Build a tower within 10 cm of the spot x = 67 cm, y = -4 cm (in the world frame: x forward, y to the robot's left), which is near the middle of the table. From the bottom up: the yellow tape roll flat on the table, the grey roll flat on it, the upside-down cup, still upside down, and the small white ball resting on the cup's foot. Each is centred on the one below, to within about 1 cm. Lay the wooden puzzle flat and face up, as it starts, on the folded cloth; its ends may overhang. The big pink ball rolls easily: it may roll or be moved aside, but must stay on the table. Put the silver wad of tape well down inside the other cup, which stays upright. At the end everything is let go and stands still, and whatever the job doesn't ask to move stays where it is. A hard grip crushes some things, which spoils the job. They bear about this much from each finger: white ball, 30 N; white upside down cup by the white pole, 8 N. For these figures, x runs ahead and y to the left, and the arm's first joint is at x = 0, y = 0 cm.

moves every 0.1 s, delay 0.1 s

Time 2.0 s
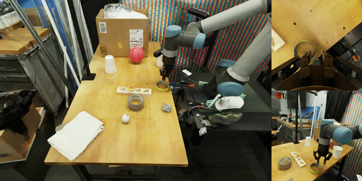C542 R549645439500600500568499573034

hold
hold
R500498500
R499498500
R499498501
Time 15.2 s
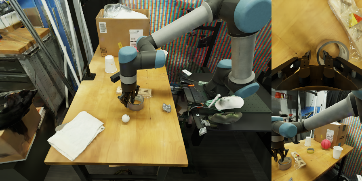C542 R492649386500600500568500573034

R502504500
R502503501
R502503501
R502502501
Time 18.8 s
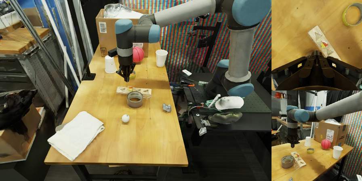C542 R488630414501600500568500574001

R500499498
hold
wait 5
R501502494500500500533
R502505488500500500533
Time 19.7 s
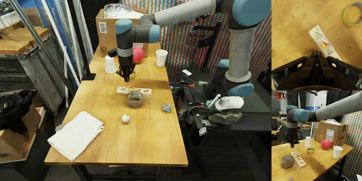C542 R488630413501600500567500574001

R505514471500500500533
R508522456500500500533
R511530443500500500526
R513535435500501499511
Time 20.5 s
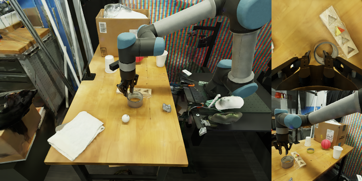C542 R492638392500600500568500573034

R504511490
R503508495
R502507498
R502506499
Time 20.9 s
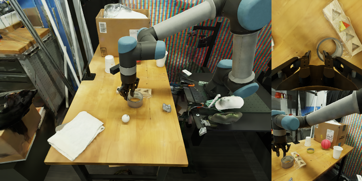C542 R492640390500600500568500573034

R502505500
R501504500
R501502500
hold
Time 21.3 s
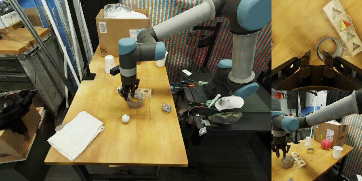C542 R493641390501600500568499573034

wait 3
R500502501
R499505501
R499508502
R499511502
R499513502500500501500
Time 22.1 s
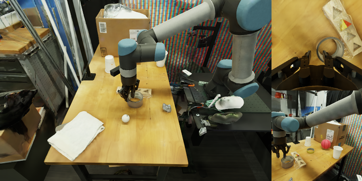C542 R493642390501600500568499573034

R499514503
R499515503
R499515503
R499514503
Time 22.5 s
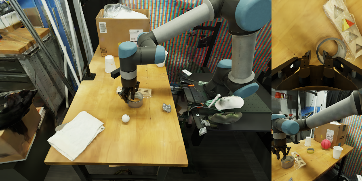C542 R493646390500600500568500573034

R499514503
R499510502
R499507502
R499504502
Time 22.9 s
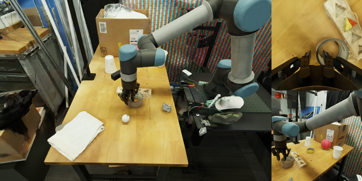C542 R493648390500600500568500573034

R499502502
R499501502
R499501502
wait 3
R500499502500499500466
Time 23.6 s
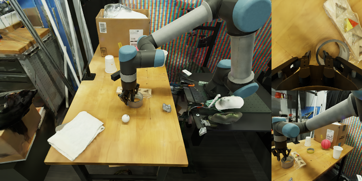C542 R492649390500600500568500573034

R500499502500499500466
R500499502500499500466
hold
R500499501500500500473
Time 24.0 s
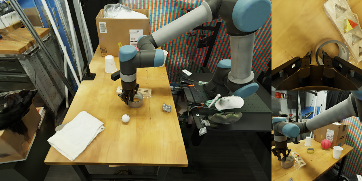C542 R492649391500600500568500574012

R500499500500500500488
R500499500500500500492
R500499500500500500492
R500493500500500500492
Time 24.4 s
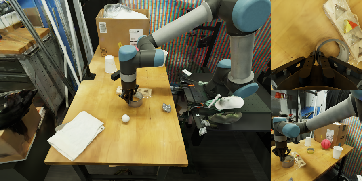C542 R492649391500600500567500574008

R500486500
R500467500
R499449500
R498435509
R496426518
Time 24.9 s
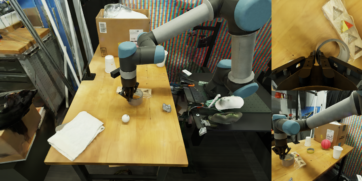C542 R492642391501600500567499574008

R494436537
R491449554
R489471574
R487489588
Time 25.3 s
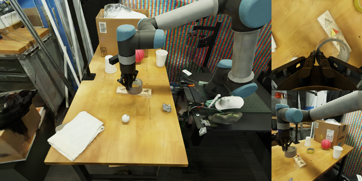C542 R491628401501600500567499574008

R485503597
R485512603
R485517605
R485520607
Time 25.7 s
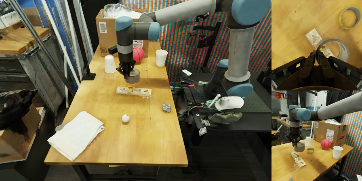C542 R487629425500600500567500574008

R486523599
R487526591
R490526570
R493526550
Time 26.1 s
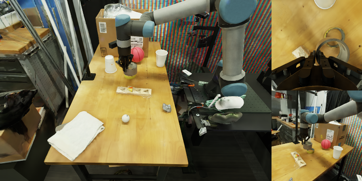C542 R484634448500600500567500574008

R496520531
R497514517
R498509509
R499505504
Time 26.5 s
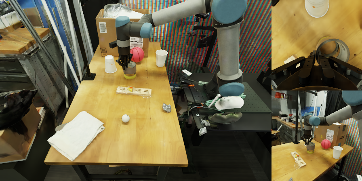C542 R483638455500600500567500574008

R499504502
R499503501
R499502500
hold
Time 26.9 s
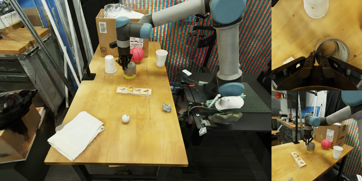C542 R483639456500600500567500574008

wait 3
R501500499
R501501498
R501502498
R502502498
R502502497
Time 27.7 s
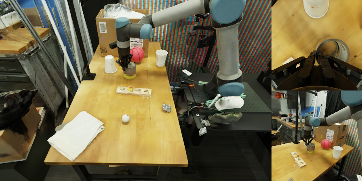C542 R483640456500600500568500574008

R502502497
R502502497
R502502496
R501501497
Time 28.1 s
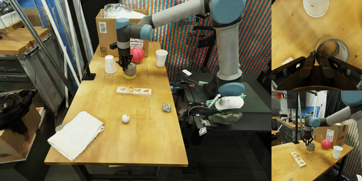C542 R484641455500600500568500574008

R501501497
R501502498
R501502498
R500503498
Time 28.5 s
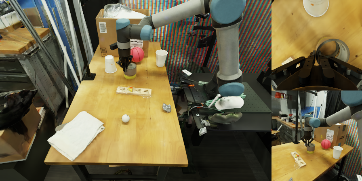C542 R484641455500600500568500574008

R500503498
R500503498
R500503498
R501504498
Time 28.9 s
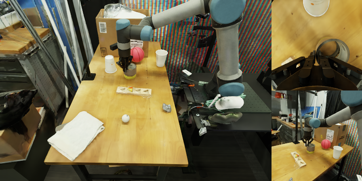C542 R484642455500600500568500574008

R501504498
R501504498
R500504498
R500504499
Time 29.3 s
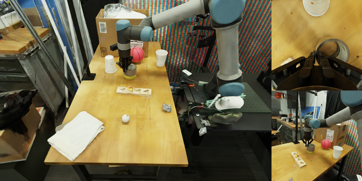C542 R484643455500600500568500574008

R500504499
R500505499
R501505499
R500500500
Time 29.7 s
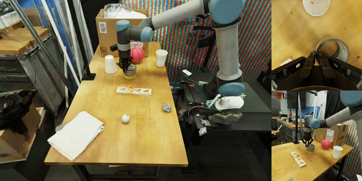C542 R484643455500600500568500574008

hold
R501499500
R501498500
hold
R501498500500500500540
R500498500500500500540
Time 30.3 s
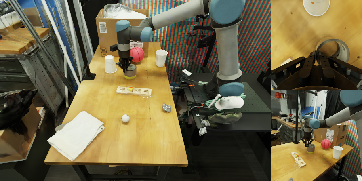C542 R484643455500600500568500574008

R500498500500500500540
R500498500500500500540
R500498500500500500540
R500498500500500500540
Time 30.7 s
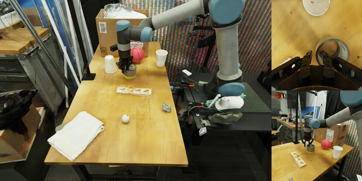C542 R484643455500600500568500574042

R500491500500500500532
R500484499500500501526
R504470490501498501524
R507459481501496502515
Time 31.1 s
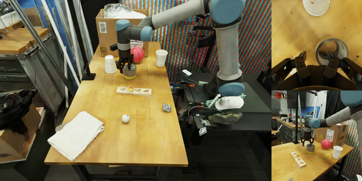C542 R484641455500600500567500574071

R516462461503484505500
R523468443505472508500
R530485427507459512500
R535500415508449515500
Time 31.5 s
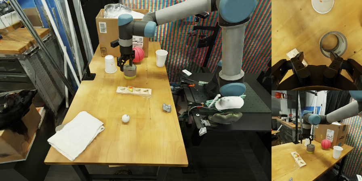C542 R488632445496600502556501583074

R535519417507452515500
R533533423505458513500
R525537443503471509500
R518537461502482506500
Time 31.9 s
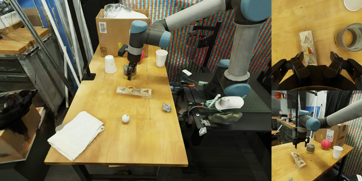C542 R495637426483598503520500598074

R511528477501490503500
R507519487500495502500
R504512493
R502508496
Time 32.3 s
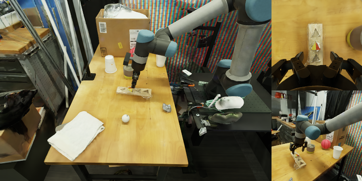C542 R498643421480598502512500599074

R502505497
R501505498
R501504498
R501503499
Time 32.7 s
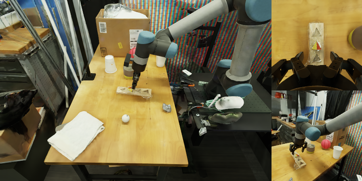C542 R498644420479598502512500599074

hold
hold
hold
hold
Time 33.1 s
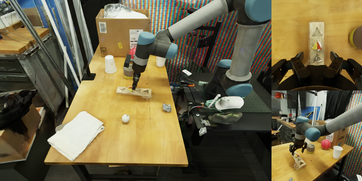C542 R498644420480598502512500599074

hold
R500502500
R500505500
R500509500
R500511500
R500513500
R500514501
R500515501
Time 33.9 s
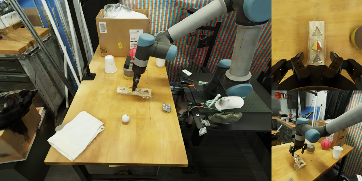C542 R498647420480598502512500599074

R500515501
R500515501
R499515501
R499515501
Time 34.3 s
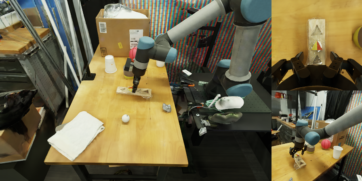C542 R498651420480598502512500599074

R499514501
R500511501
R500507501
R500504500
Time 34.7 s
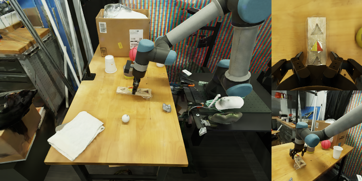C542 R498654420480598502512500599074

R500502500
hold
hold
hold
R500500501501500500460
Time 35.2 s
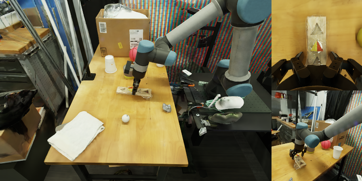C542 R498654420480598502512500599074

R500500501501499500460
R500500501501499500460
hold
R500500500501500500460
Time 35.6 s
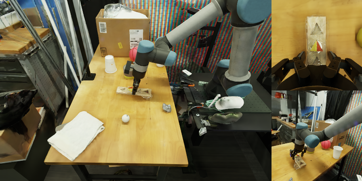C542 R498654420479598503511500599052

R500500500500500500460
R500500500500500500460
R500500500500500500460
R500500500500500500460
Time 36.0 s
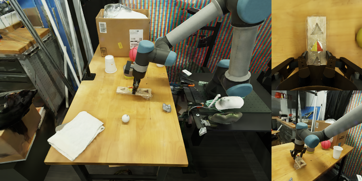C542 R498654420479598503511499599049

R498494497
R496488495
R483480481500496500490
R470473468500492500490
R453470450500483500490
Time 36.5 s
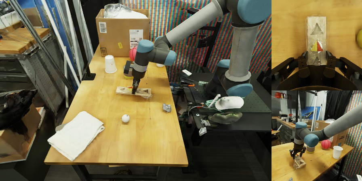C542 R496652418480598503509499600049

R440470436500475500490
R432473426500467500490
R427476420500461501490
R424480417500456501490
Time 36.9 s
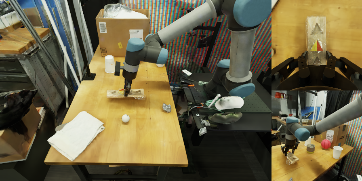C542 R484646405480598499492499600049

R423482415499453501490
R423484414499452500490
R423485414500452500490
R423489413500454500490
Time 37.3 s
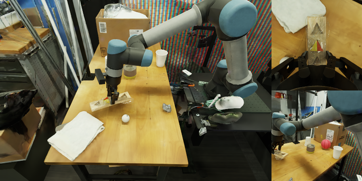C542 R463642383482598490451499587049

R423492413500455500490
R425502416500460500490
R428511418499465500490
R442522433499475500490
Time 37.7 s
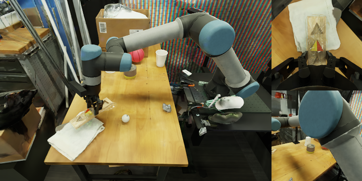C542 R443641362487598485423499564049

R455531447499484500490
R472531465500491500490
R483529478500496500490
R491520488
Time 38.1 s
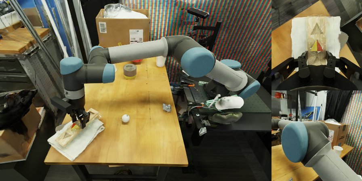C542 R433648350489598483415500553049

R495512494
R498506497
R499503498
R499502499
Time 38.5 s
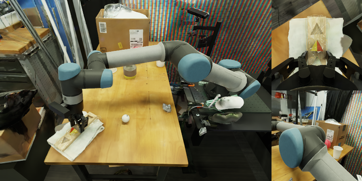C542 R432650349489598483415500553049

R500502499
R500502499
hold
R500502499500500500519
R500502499500500500519
R500502499500500500519
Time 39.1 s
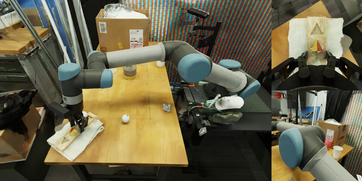C542 R432650349489598483415499553049

R500502500500500500519
R500502500500500500519
R500501500500500500507
R500494500
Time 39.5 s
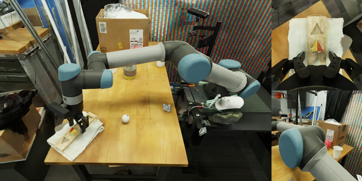C542 R432651349489598483415499553068

R500488500
R504470501
R508453502
R524444507500505500500
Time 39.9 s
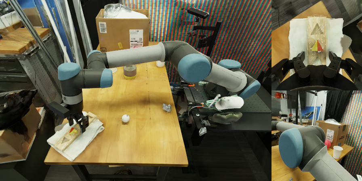C542 R432649349489598483415500553068

R539438512501510500500
R561450519502517499500
R578464525503523499500
R591479529503529498500
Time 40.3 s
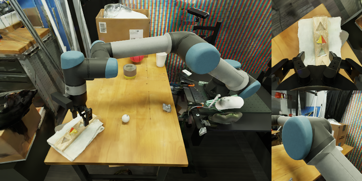C542 R443637352489598485420500560068

R599490531503533497500
R604496532503537497500
R606499533504540496500
R607501533503542495500
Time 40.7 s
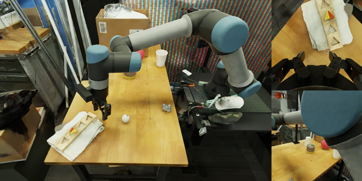C542 R466636359489599492440500580068

R607502533503543495500
R606503533502543495500
R606503533502543495500
R606503533501542495500
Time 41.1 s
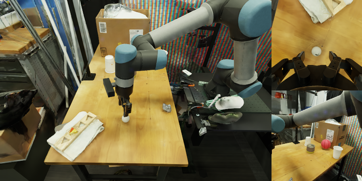C542 R492638367492600498473500596068

R606504533501541494500
R605504532500538495500
R605505532500536495500
R596509529500530496500
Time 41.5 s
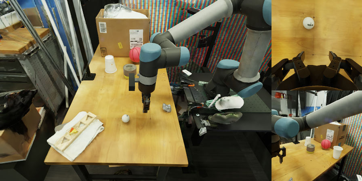C542 R518640375497600500506500600068

R588513527499525497500
R565516521499517498500
R546518515499511499500
R527513509499506500500
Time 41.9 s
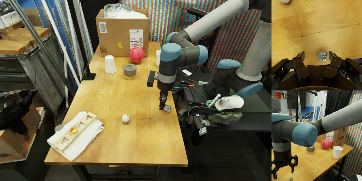C542 R537644380501600500525500597068

R514507505500503501500
R507502503
R503499502
R501497501
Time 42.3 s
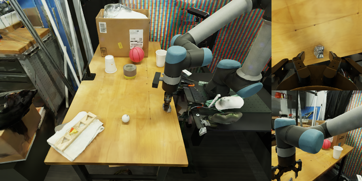C542 R541646382501600500527499596068

R500497501
R499497500
R499497500
R499498500
